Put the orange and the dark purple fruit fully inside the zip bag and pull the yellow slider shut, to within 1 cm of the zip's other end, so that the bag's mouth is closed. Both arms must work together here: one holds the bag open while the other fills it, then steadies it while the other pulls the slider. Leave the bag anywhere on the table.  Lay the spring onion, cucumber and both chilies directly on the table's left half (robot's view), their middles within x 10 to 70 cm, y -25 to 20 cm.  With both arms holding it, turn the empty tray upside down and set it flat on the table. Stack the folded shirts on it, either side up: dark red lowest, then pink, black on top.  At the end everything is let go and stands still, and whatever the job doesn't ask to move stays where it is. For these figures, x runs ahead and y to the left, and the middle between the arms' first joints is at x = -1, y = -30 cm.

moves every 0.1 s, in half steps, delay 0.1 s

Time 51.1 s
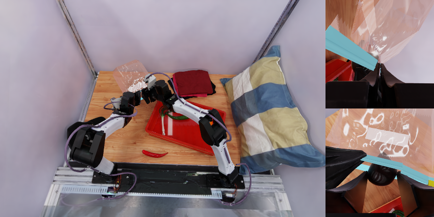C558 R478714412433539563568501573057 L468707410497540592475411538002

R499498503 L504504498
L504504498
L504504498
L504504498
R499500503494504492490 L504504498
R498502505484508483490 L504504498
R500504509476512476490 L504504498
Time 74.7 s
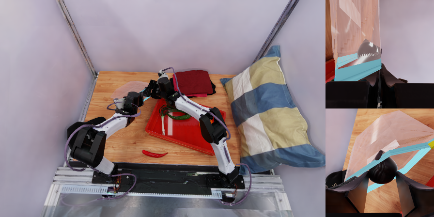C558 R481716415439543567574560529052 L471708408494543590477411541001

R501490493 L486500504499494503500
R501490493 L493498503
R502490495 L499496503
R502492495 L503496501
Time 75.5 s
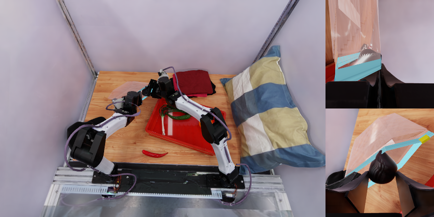C558 R481714415439543567574561529052 L469708409490543590477411540001

R501504497 L504502498
R499504498 L504502498
R499504498 L504502498
R500504500 L504502498
R500504500 L504502498
L504502498
R499504498492504508490 L504502498
R501504497485506515490
R501504497477508521490
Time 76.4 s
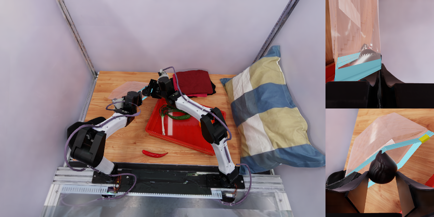C558 R481714415439543566574562528052 L469708409490543590477411540001

R500506496474510525490
R495510498478504520490
R488514503483498516490
R488514503491496508490
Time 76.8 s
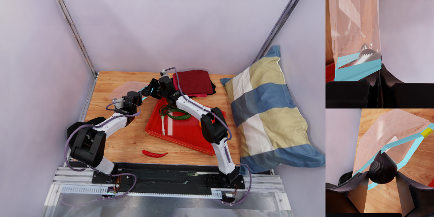C558 R480713414437544564568571519052 L469708409490543590477411540001

R484516507493492505490
R478520510495490504490
R477520512495490504490
R472526515496488506490
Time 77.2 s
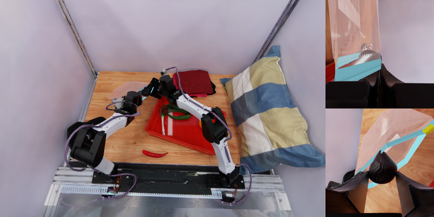C558 R480712414435544562566573517052 L469708409490542590477411539001

R472530517495488504490 L499504498
R472532517495488504490 L501504497
R478530514497492503490 L501504497
R483528512499494503490 L501504497
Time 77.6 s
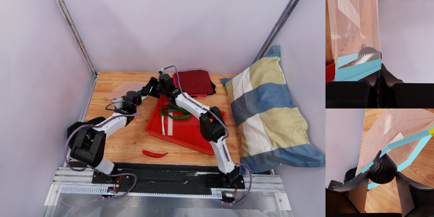C558 R477713415431544558564575519052 L468707409489542590477411539001

R488526512 L501504497
R488526512 L501504497
R488526512 L502504499
R488526512 L502504499
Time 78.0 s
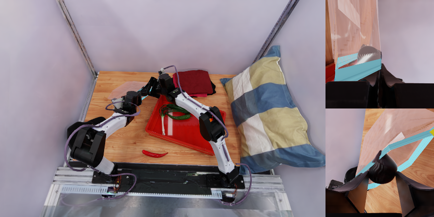C558 R477713415430544557563575519052 L468708409489542590477411539001

R490524511 L502504499
R492518508
R497510508 L505496502
R500506509 L508492503
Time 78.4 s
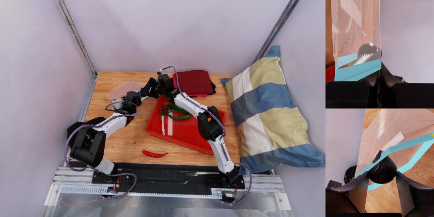C558 R475716415428544554562576520052 L467709409488544589477412541001

R501504508 L508492503
R503504507 L510492502
R502504505 L510492502
R504504505 L510492502
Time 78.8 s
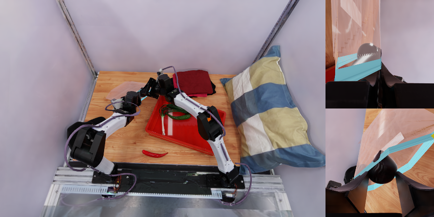C558 R475716415428543554561576521051 L467709409487544589477412541001

R504504505 L510494502
R504506505 L509494500
R503506503 L509496500
R503506501 L508500499
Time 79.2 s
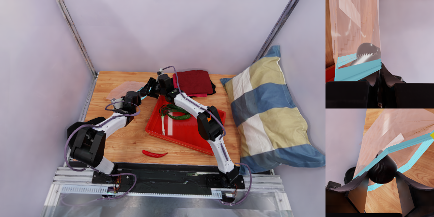C558 R475716416429543556562576521051 L467708409488543590477411539001

R501502497 L505504498
R499498494 L501504497
R499498494 L499506498
R499496492 L499506498
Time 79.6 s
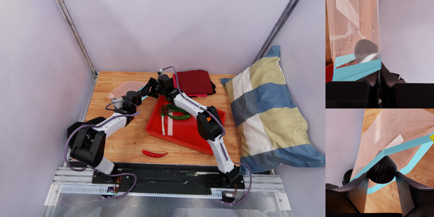C558 R476717417430543557563575520051 L468707409489542590477411539001

R499496494 L499506498
R499498494 L499506498
R499498494 L499506498
R499498494 L499506498
R499498494 L499506498
R500498496 L499506498
R500498496498500501514 L499506498
R501498497500500500509 L499506498
R501498497500500500509 L497506499
R497492499 L499506498
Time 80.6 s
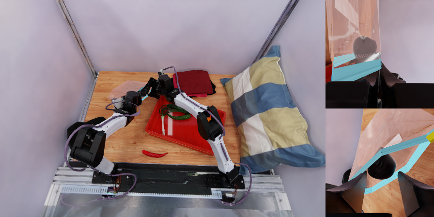C558 R476717417430544556563575519060 L468707409489542590477411539001

R497494499 L497504499
R497492499 L497504499
R515486494 L499504498
R529478487 L497504499
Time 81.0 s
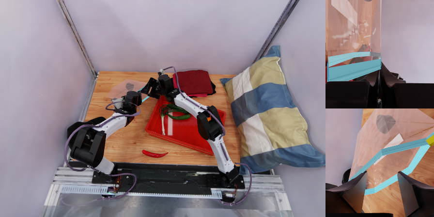C558 R476718417430545556563575519059 L468708409489543590477411539001

R556466482
R574448480 L493492505504496498499
R563446490 L486486508508494499499
R571466482504504494500 L482482510510492498499
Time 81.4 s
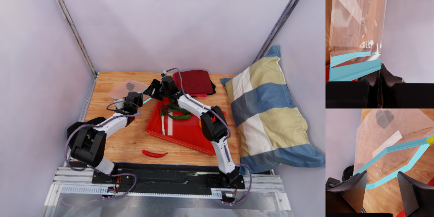C558 R483715413430544556562576518059 L471710408493547588479413544002

R571498469502504484500 L482480510510492498499
R580530449498506475500 L482482510508492499499
R588536446498510470507 L486486508506492499499
R592532451501514467507 L489490505504494500499
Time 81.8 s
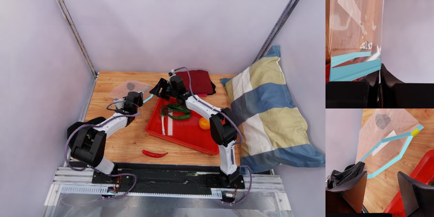C558 R493711409433544559565574519060 L471709408493545589478412542002

R596530455503518466505 L491492504504494498499
R580528469502514471500 L494496501
R583536466499516468500 L496498500
R589542463498516466500
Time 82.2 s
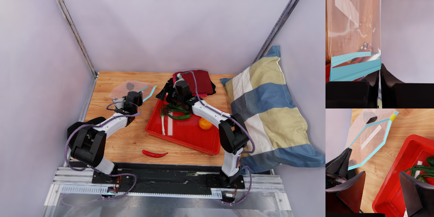C558 R503711403441548565573567517066 L470708409491543590478411540002

R599552452496518462500
R584546458494516467500
R587544460495516465507
R591548458495516463508
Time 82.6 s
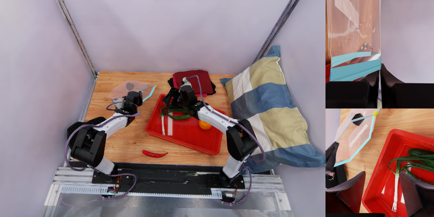C558 R513712397451551571580559514067 L469708409490543590477411540002

R605558445491518460506
R589554454491516465500
R591552453490516463500
R595554454492518462500
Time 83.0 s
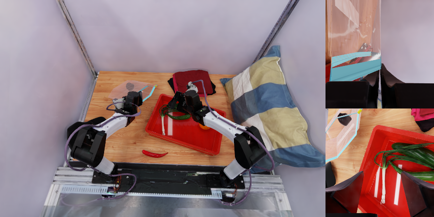C558 R523713392461553575586550509073 L469708409490543590477411540002

R608562442490520457500
R593558448488516462500
R594552450490516463508
R597554448489518461508
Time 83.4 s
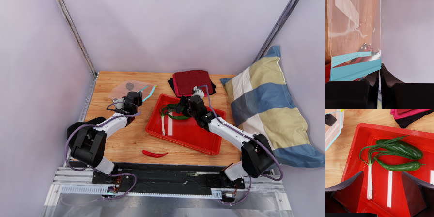C558 R534715386472555579591541504074 L469708409490543590477411540002

R608564437488520457505
R593554448488516462500
R596552449488518462500
R598554446489518459500
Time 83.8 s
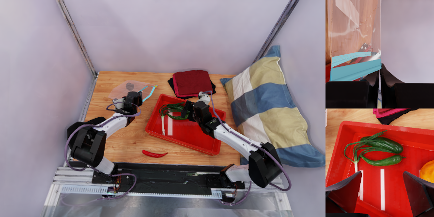C558 R544716381484555582595532498081 L469708409490543590477411540002

R608562437487520455500
R598558444487518460500
R589552450486516463508
R581550456485514465508
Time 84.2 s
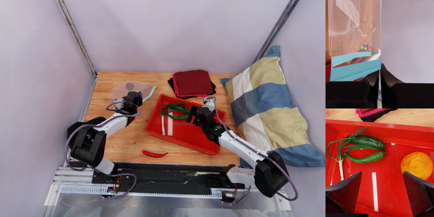C558 R554718375495554584597522491082 L469708409490543590477411540002

R577552455483514466506
R570550456483512466500
R563548459482510469500
R557548462481510471500
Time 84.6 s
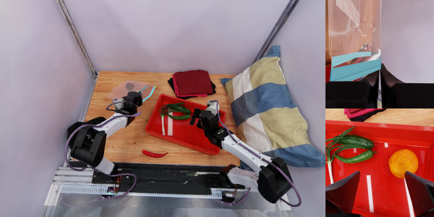C558 R561719372503553585598516487088 L469708409490543590477411540002

R554548463482508473500
R552548464482508473500
R552548464482508473500
R551546467482508473500
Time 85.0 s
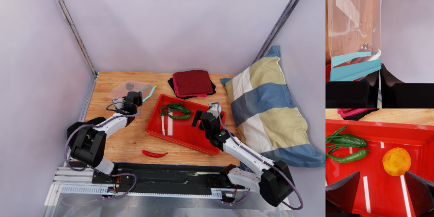C558 R564720370506552585598513485088 L469708409490543590477411540002

R547544468481508476500
R542544471481506478500
R538544472480506478500
R534544472480504478500
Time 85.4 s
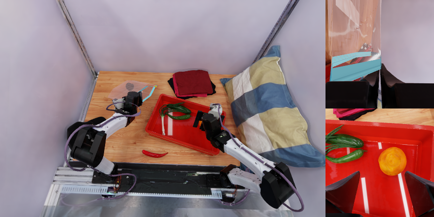C558 R566720369509552585598511483088 L469708409490543590477411540002

R533542475480504480500
R533542475480504480500
R529540476481504482500
R522534480485502485500
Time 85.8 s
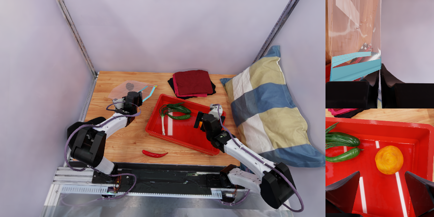C558 R568722368512553584598507482088 L469708409490543590477411540002

R513524485489502490500
R507514490493500494500
R501504497
hold
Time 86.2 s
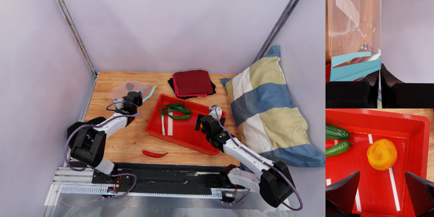C558 R570726366516558580598500481088 L469708409490543590477411540002

R496498502
R497496503
R497496503
R497496503
R496496502
R496496502
R496496502
R497496503
R497496503 L488526507504510505499
R496496502 L476552515510518507499
R496496502 L476552515510516507499
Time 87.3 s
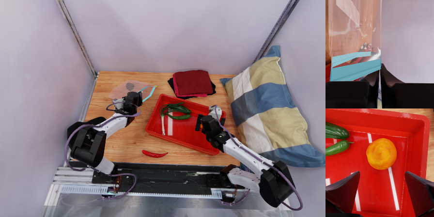C558 R571726365516558580598499481088 L468710409491543590477411540002

R496496502 L482558523513522510499
R497496503 L491556528517528510499
R497496503 L498540525517526510499
R497498503 L489550525518528512499
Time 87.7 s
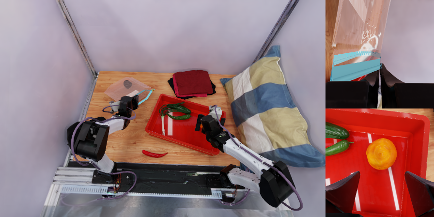C558 R571726365516558580598499481088 L462721410497541591481410540002

R496496502 L490546526523530512499
R496498502 L495534524522528510499
R496498502 L498544516520526511499
L507538512522528510499
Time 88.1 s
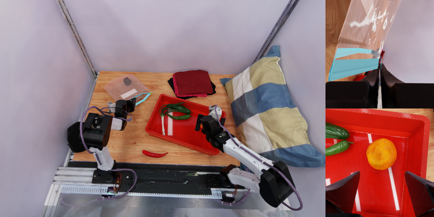C558 R570726366516558580598500481088 L458730413504537593487408538002

L512542512522528510499
L512552508520528511499
L512536503516522511499
L513514501515516509499
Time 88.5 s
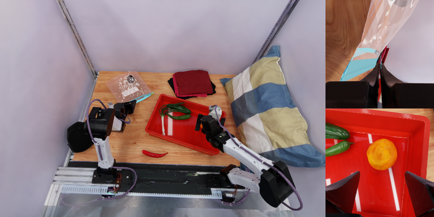C558 R570726366516558580598500481088 L458738414512532594492406533001

L513502499510512509500
L511504500507508506532
L508512499502506505532
L505514498501504506526
